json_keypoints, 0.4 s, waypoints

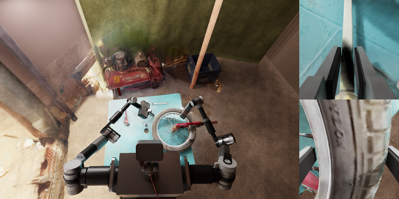R 576 -329 99, 20 3 -98, 80 -58 15, 58. L 599 -41 37, -13 -71 -69, -98 18 0, 11. Camera -130 6 1438, 55 -1 -84, -1 -100 0
{"right": {"points": [552.0, -332.8, 216.1, 544.9, -306.4, 92.9, 607.7, -352.0, 104.4]}, "left": {"points": [615.0, 43.9, 120.3, 583.6, -38.4, 37.2, 614.3, -44.1, 37.2]}}

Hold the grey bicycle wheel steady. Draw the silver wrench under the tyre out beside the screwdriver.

{"right": {"points": [552.1, -332.8, 216.2, 550.1, -310.2, 93.9, 602.5, -348.2, 103.5]}, "left": {"points": [617.2, 45.9, 124.5, 591.4, -37.5, 41.6, 611.1, -41.2, 41.6]}}
